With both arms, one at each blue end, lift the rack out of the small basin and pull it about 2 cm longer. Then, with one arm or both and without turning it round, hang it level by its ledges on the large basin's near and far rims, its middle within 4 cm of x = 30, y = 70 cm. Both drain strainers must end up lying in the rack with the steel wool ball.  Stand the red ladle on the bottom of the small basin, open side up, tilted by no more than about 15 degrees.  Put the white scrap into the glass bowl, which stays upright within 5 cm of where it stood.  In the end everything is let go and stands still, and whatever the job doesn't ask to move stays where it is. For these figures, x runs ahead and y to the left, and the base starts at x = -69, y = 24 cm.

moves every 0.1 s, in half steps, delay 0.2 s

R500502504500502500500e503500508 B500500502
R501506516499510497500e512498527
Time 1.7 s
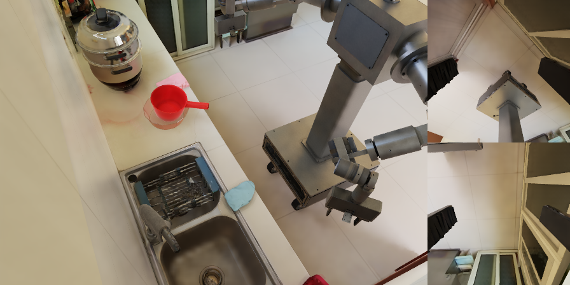C553 R523771628503600499408502461096e524754682 L623786377502600502408501539096e635769426 E500543

R502508529498518495500e520492556
R501510545496526494500e531484581
R501508560496536494500e543472602
R498502570498542495500e547452615
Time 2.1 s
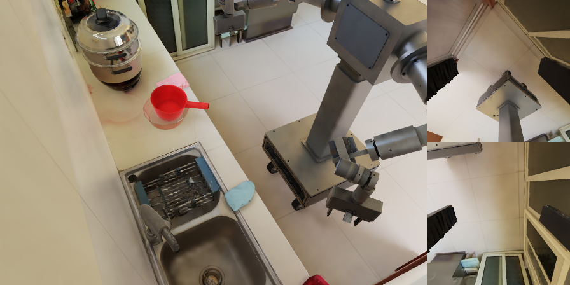C553 R523772634506600496404505473096e528751693 L624786377502600502408501538096e635769426 E500543

R493490576500544496500e551428621
R487474578501546498500e551402621
R480456575503548504500e551374612
R475436563504548506500e543346596
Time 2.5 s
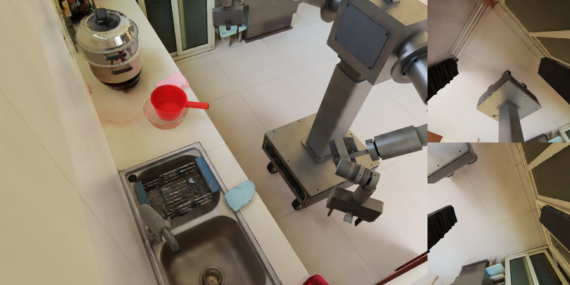C553 R521770648507599492401507508096e538735716 L624786377502600502408501538096e635769426 E500543

R464418543504546511500e537324571
R465404514503538512500e519302540 L501496503e493504492
R463402480503532512500e500292504 Le493512492
R464404444503526512500e484292464 L501506498e491510496
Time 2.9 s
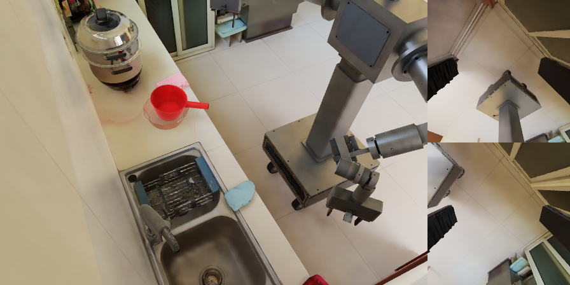C553 R514753657496600491409500542096e545700730 L623785378502600503408501539096e636768427 E500543

R474416404501518512500e473306426 L500504500e489510495
R487430372498510508500e464326393 Le489510495
R507454349496504503500e459352366 Le489508495
R529482333496500498500e451382349 L498506499
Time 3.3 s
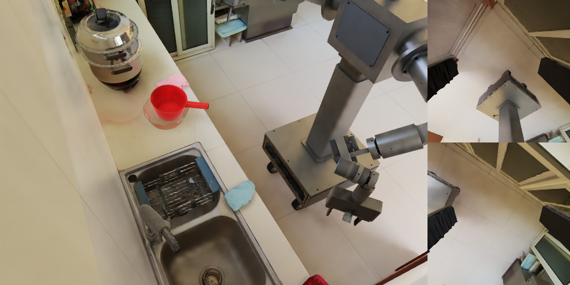C553 R508733635487599490417495556096e540659718 L623785378502600503408501539096e636769427 E500543

R551498329497498492500e451408340
R567516337496496489500e455436342 L500494500
R579528354495494487500e464460355 L500494500
R584532378496496485500e472478372
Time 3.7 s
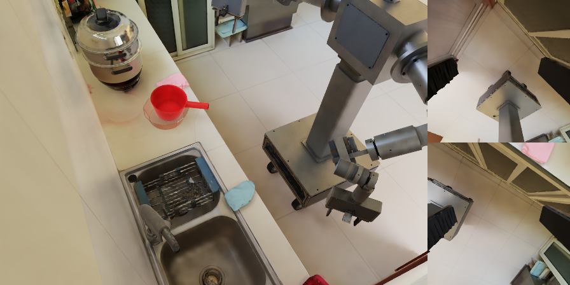C553 R518732597492599486417501556096e531637687 L623786377502600502408501538096e635770426 E500543

R576530403497496488500e479490395
R561524431498496490500e486498423
R535514463501498494500e494500455
R512506488e499500484
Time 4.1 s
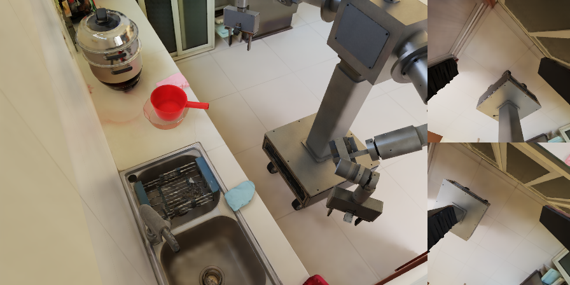C553 R534738575502598482416511553096e525632664 L624786377502600502408501538096e635769426 E500543

hold
hold
hold
hold
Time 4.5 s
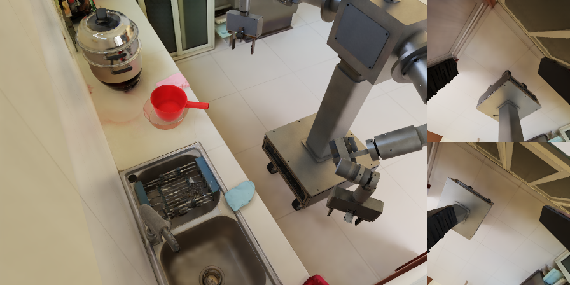C553 R536739573503598483416512553096e524632659 L624786377502600502408501538096e635769426 E500543

B505499501
B510498503
B515498504
B519497505
B520496504
B521495506
B521495506
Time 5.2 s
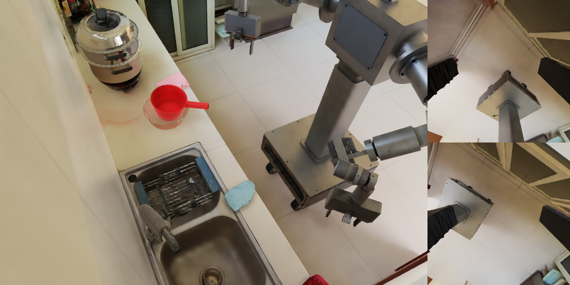C553 R533739571503598483416512552096e521632658 L621786376502600502407501538096e633769425 E500543

B521495506
B521495506
B521495506
B521495507
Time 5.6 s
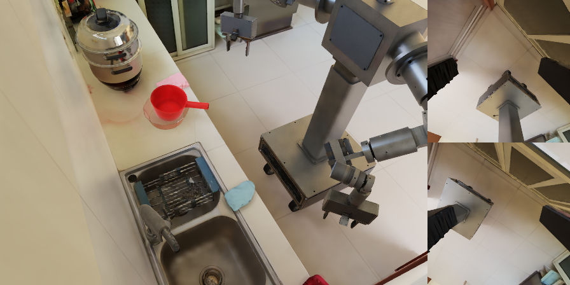C553 R528739569503598483415512552096e515632655 L619786374502600502407501537096e629769423 E500543

B521495506
B521495506
B521495507
B521495507
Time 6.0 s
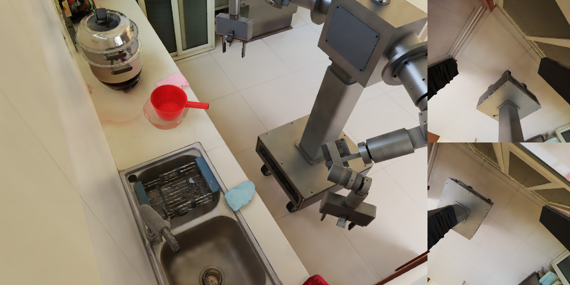C553 R523739566503598483415512551096e510632652 L616786372502600502407501536096e626769421 E500543

B521495506
B521495506
B521495506
B522495506
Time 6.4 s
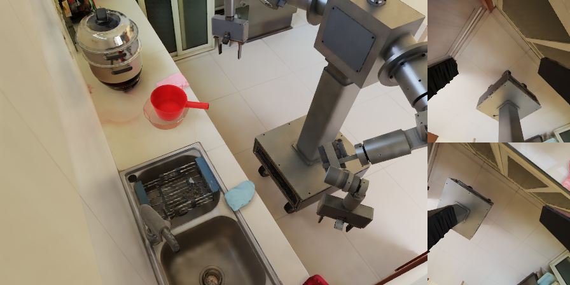C553 R518739563504598483414512550096e504632649 L613786370502600502406501535096e623769420 E500543

B522495507
B522495507
B521495507
B521495506
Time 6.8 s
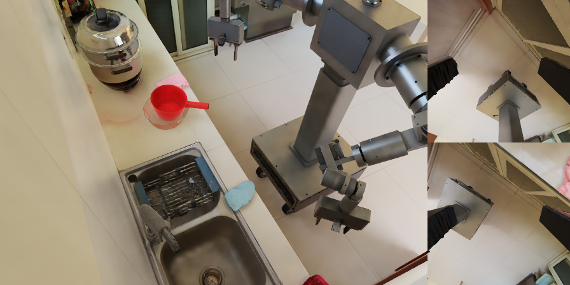C553 R513739560504598483413512549096e498632646 L610786368502600502406501534096e619769418 E500543

B521495506
B521495506
B521495506
B521495506
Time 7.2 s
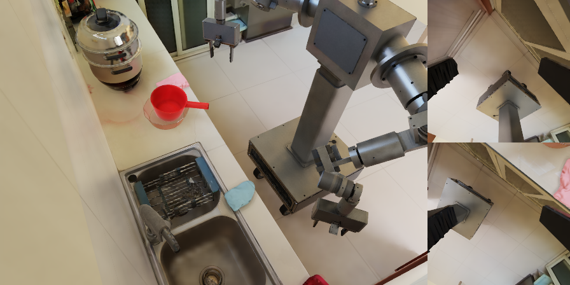C553 R508739557504598483413512548096e492632643 L607786366502600502406501533096e616769416 E500543

B521495506
B521495507
B521495507
B521495507
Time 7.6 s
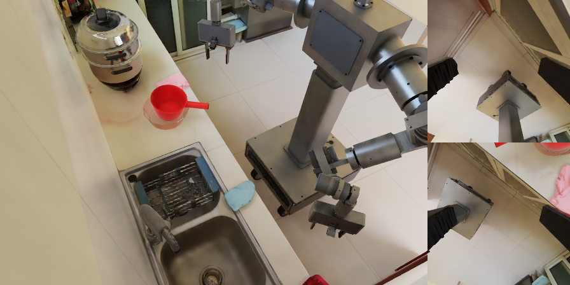C553 R504739554504598483412512547096e487632639 L604786364502600502405501532096e613769414 E500543

B521495506
B521495506
B521495506
B521494506
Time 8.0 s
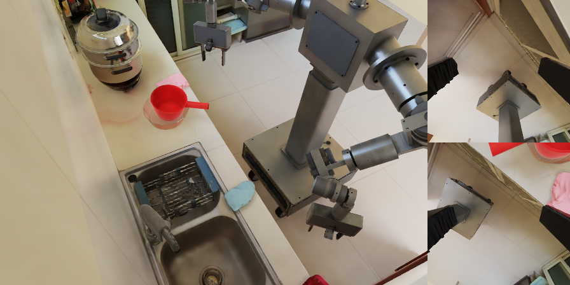C553 R499739551504598483412512546096e481632636 L602786362502600503405501531096e609769412 E500543

B521494507
B521494507
B521495506
B521495506
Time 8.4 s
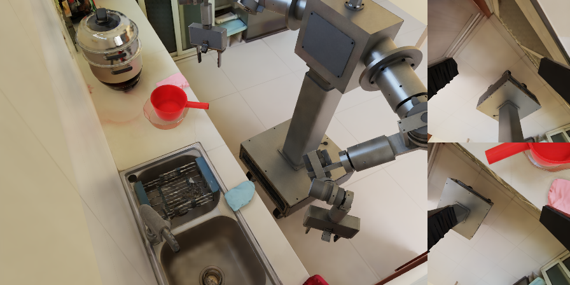C553 R494739548504598483411512545096e475632633 L599786360502600503405501530096e606769410 E500543

B521495506
B521495507
B521495507
B521495506
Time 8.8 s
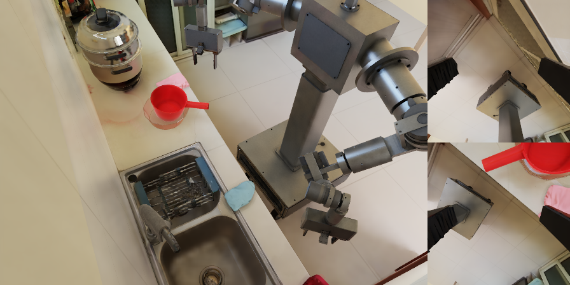C553 R489739544505598483411512544096e470632629 L596786358502600503404501529096e603769408 E500543

B521495506
B521495506
B521495507
B521495507
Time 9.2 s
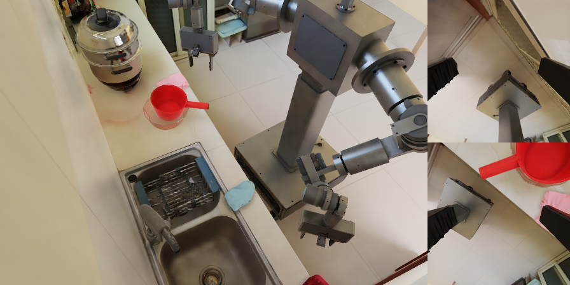C553 R485739541505598483411512543096e464632626 L594786356502600503404501528096e600769406 E500543

B521495506
B521495506
B521495506
B521495506
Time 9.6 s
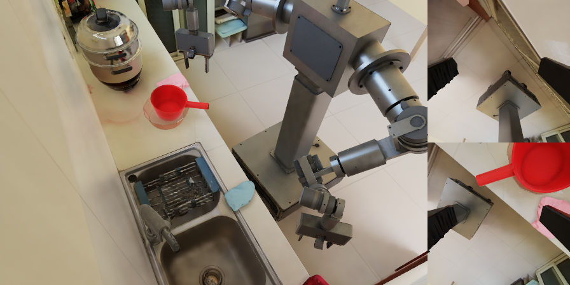C553 R480739538505598483410512542096e458632622 L591786354502600503404501527096e596769404 E500543

B521494507
B521494507
B521494507
B521495506
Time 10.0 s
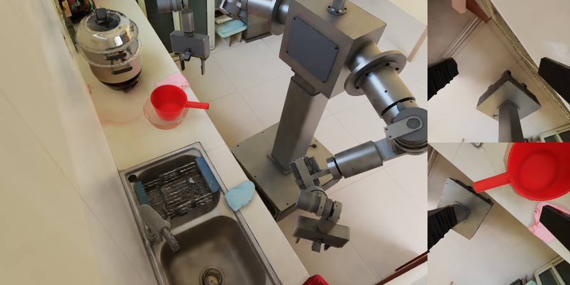C553 R475739534505598483410512541096e453632619 L588786352502600503403501526096e593769402 E500543

B521495506
B521495506
B521495506
B521495506
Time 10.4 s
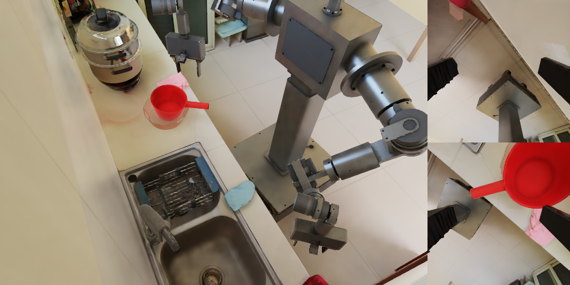C553 R471739531505598483409512540096e447632615 L586786350502600503403501525096e590769400 E500543

B521495507
B521495507
B521495506
B521495506
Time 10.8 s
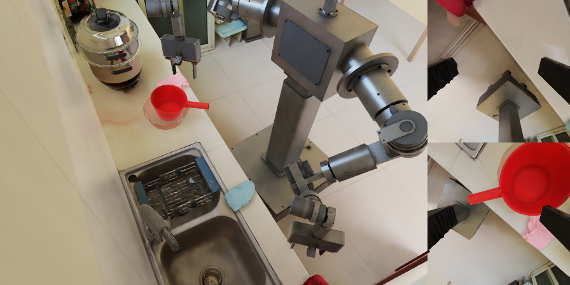C553 R466739527506598484409512539096e442632611 L583786347501600503403501524096e587769397 E500543

B521495506
B521495506
B521495507
B521495507
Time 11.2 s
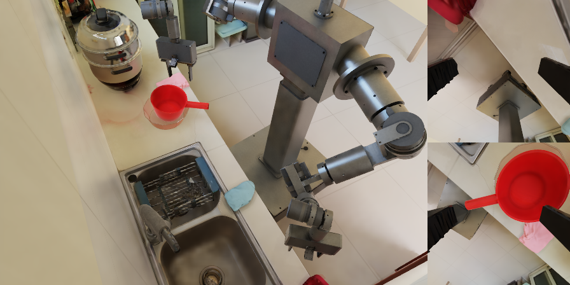C553 R462739524506598484408512538096e437632607 L581786345501600503403501523096e584769395 E500543

B521495507
B521495506
B521495506
B521495506
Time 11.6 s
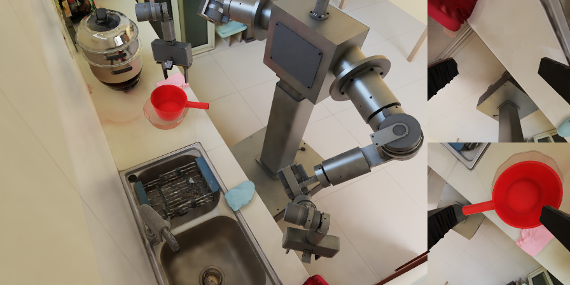C553 R457739520506598484408512537096e431632604 L578786343501600503402501522096e581769393 E500543

B521495506
B521495506
B521495507
B521495507
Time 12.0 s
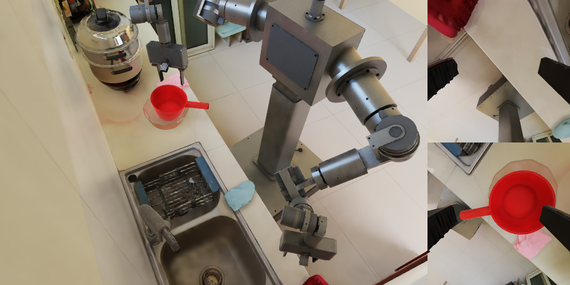C553 R453739517506598484408512536096e426632600 L575786341501600503402501521096e578769391 E500543

B516496505
B511497503
B506498502
hold
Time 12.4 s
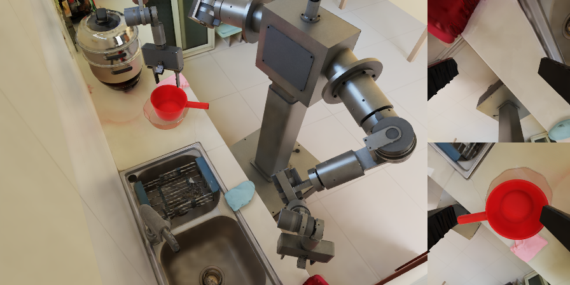C553 R449739514506598484407512535096e422632597 L573786339501600503402501520096e575769389 E500543

hold
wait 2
L496500495499502502500e500500497
L482494484494508501500e500498493
L464486471490514503500e501496486
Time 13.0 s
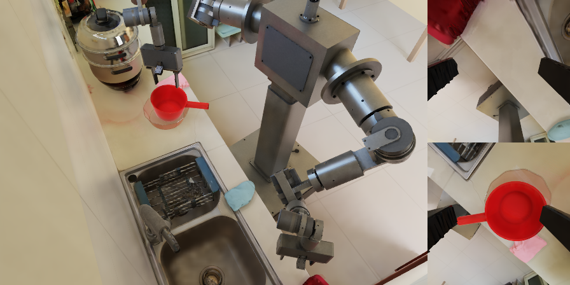C553 R449739513506598484407512535096e421632596 L573786338501600502402500520096e575769388 E500543

L447480461485520506500e501494478
L429476455482524507500e502494474
L415472457482528507500e502490467
L404468461482534507500e503488462
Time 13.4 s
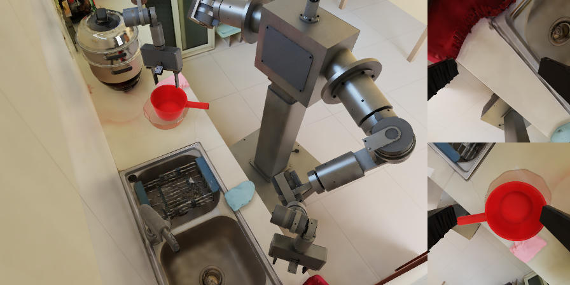C553 R449739513506598484407512535096e421632596 L561782330496600492406499535096e575768383 E500543

L398468469482536507500e503486460
L394474481484536505500e504486461
L392482495488536503500e504484458
L397490508492536501500e504482458
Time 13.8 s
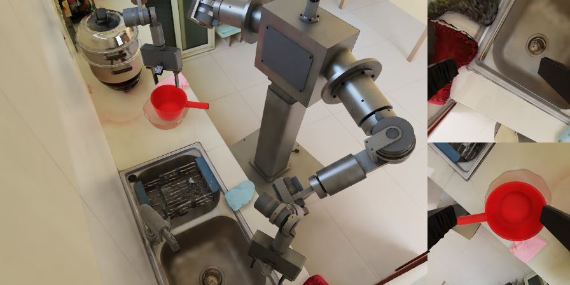C553 R449739513506598484407512535096e421632596 L537775323487597481420501560096e575765375 E500543

L406502520496534499500e505482459
L419514529500530497500e506484462
L433524533501526496500e506484465
L445532534505524494500e508484466
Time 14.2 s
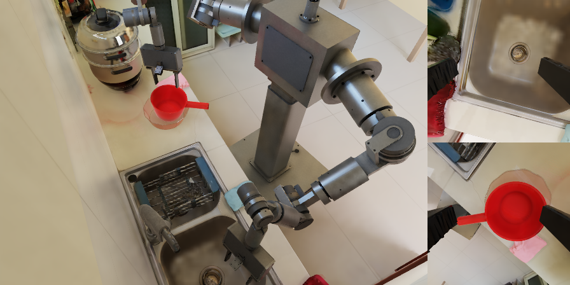C553 R449739513506598484407512535096e421632596 L515775328481597482439503579096e576761366 E500543

L459536535506520492500e507484468
L472538531506514492500e507486473
L483536527508510493500e505488479
L489530522508506493500e505490484
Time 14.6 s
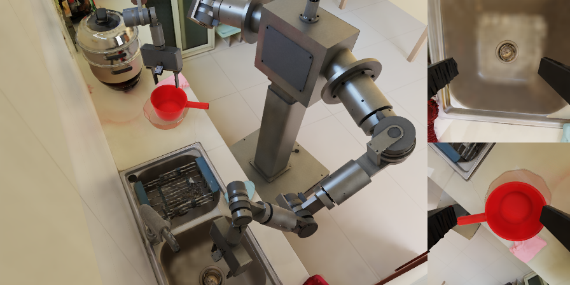C553 R449739513506598484407512535096e421632596 L505783336484598490453502588096e578758360 E500543

L494524515505504494500e502492487
L498514506e503496492
L499504502e501500498
hold
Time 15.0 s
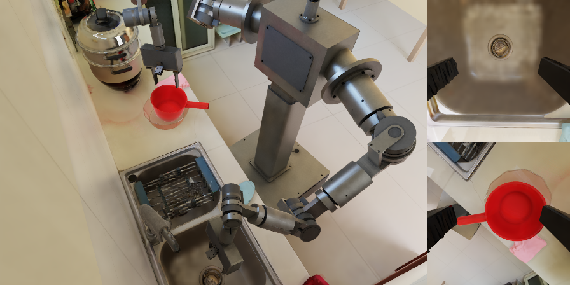C553 R449739513506598484407512535096e421632596 L503788339487599494456500590096e578756357 E500543

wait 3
L497514500e503504502
L486552499503500500500e508516509
L478596499e514528518
L481628499502500501500e521538525
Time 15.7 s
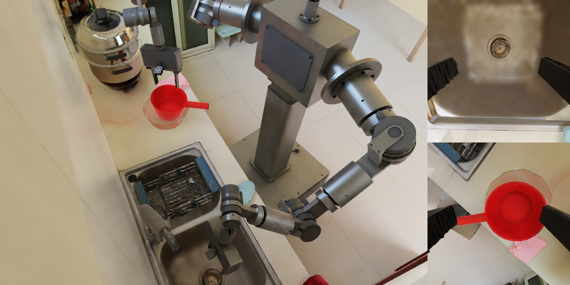C553 R449739513506598484407512535096e421632596 L501793339487599495456499590096e580758358 E500543

L488650499e526542529
L503656500e523540529
L513644500e523534527
L516616502498502496500e519526521
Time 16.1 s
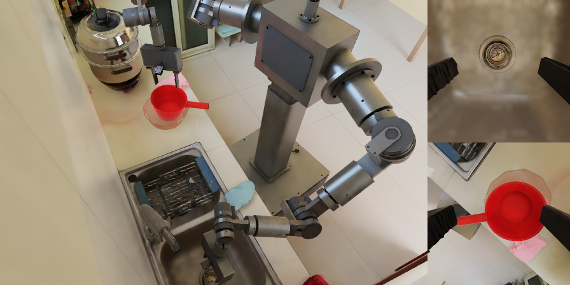C553 R449739513506598484407512535096e421632596 L498824338486599495456498590096e584765363 E500543

L513570502e509516514
L506526502e505508506
L502504501
hold
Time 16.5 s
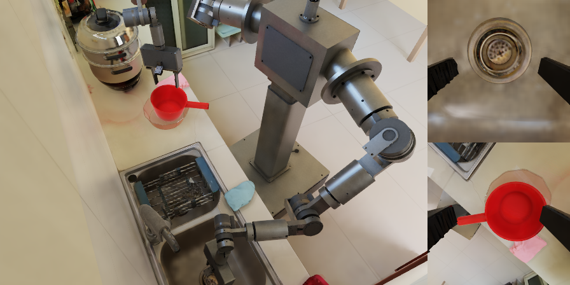C553 R449739513506598484407512535096e421632596 L500841338488599494456500590096e586769366 E500543

hold
hold
R500500500500500500460 L500508500500500500460
R500500500500500500460 L498516499500500500460
R500500500500500500460 L498518499500500500460
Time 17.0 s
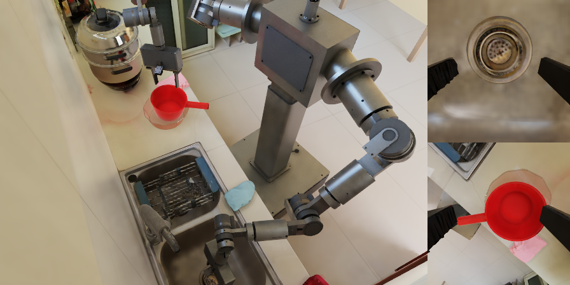C553 R449739513506598484407512535070e421632596 L500841338488599494456500590069e586769366 E500543

R500500500500500500468 L497518500500500500460
R500500500500500500490 L496518499500500500463
L496516499500500500476
L497516500
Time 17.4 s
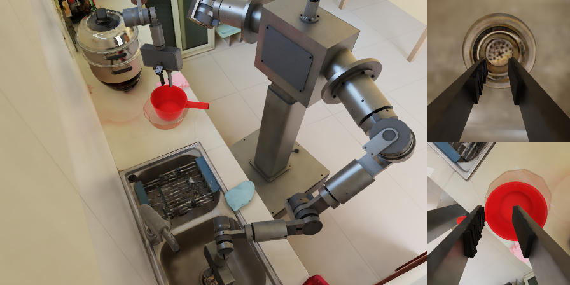C553 R449739513506598484407512535030e421632596 L500845338487599494456500590000e586769367 E500543

L498518499
L497518498
L496516499
L499508502
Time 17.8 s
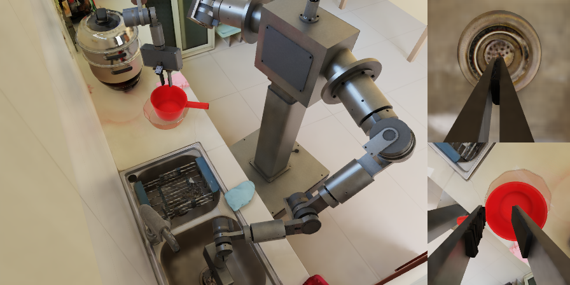C553 R449739513506598484407512535030e421632596 L499849338487599494456500590000e585769368 E500543

L500508500
L498514499
L497514500
L497512500
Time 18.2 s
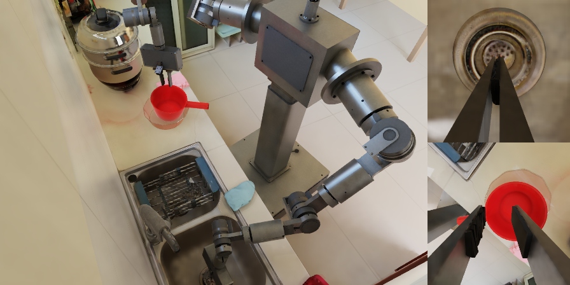C553 R449739513506598484407512535030e421632596 L499852338487599494456500590000e584768368 E500543

L498510499
L500508500
L500506500
L500506500
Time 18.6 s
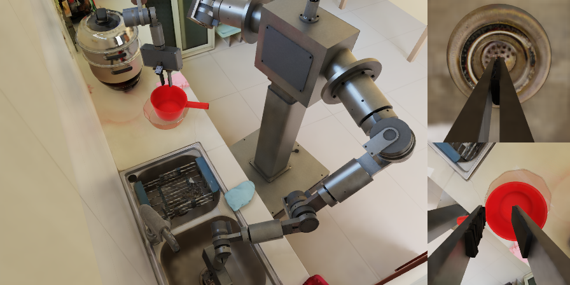C553 R449739513506598484407512535030e421632596 L498854338487599494456500590000e583768369 E500543

L498508499
L498508499
L499506502
L499504502
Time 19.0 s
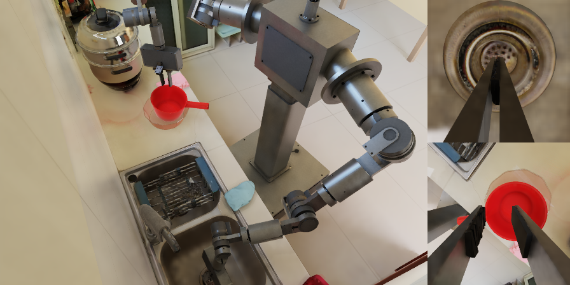C553 R449739513506598484407512535030e421632596 L498855337487599494456500590000e583767369 E500543

L500504500
L498504499
L498506499
L500506500
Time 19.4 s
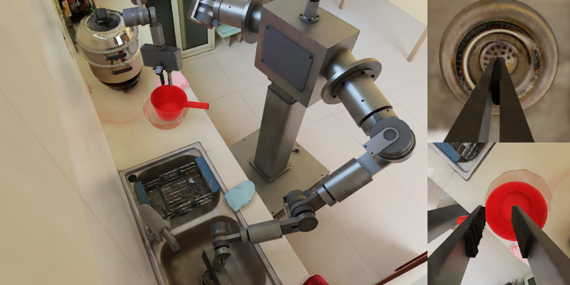C553 R449739513506598484407512535030e421632596 L498856337488599494456500590000e582767369 E500543

L500504500
L500504500
L499504502
L499506502
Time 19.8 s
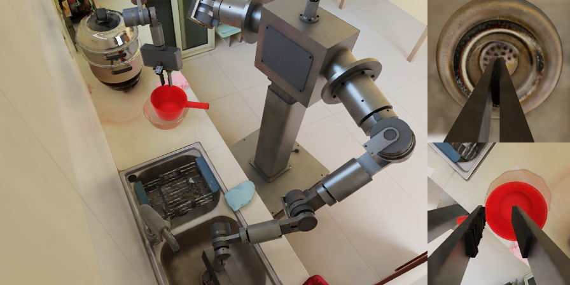C553 R449739513506598484407512535030e421632596 L498857337487599494456500590000e582767370 E500543

L498506499
hold
hold
hold
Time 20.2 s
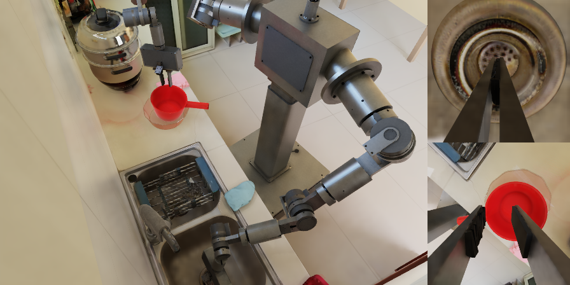C553 R449739513506598484407512535030e421632596 L498858337488599494456500590000e581767370 E500543

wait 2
L500500500500500500540
L500500500500500500540
L500502500500500500538
L500502500500500500533
L500500500500500500533
